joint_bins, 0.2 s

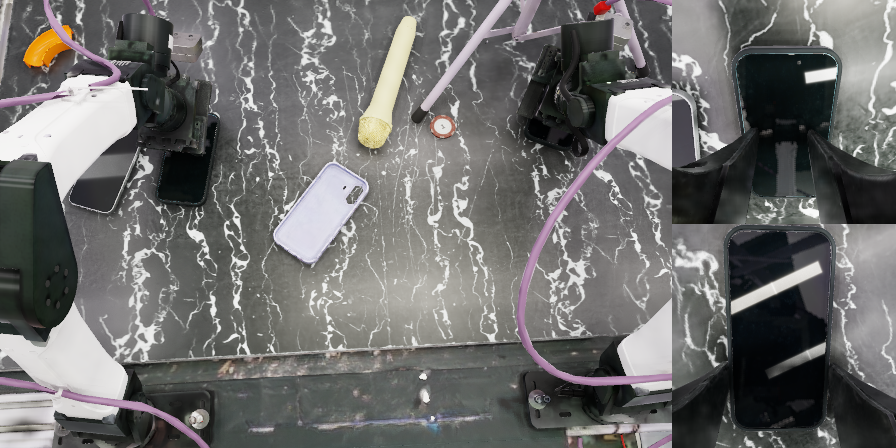R joints 4 105 57 -7 18 24, 413 -316 21, 57 -27 -78, -42 -91 1, 75. L joints -9 109 72 -31 0 1, 389 246 28, 36 -6 -93, -17 -99 0, 40. Camera -5 35 798, 32 -1 -95, -5 -100 -1

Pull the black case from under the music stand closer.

128 128 128 128 129 128 98 128 128 128 128 128 128 113
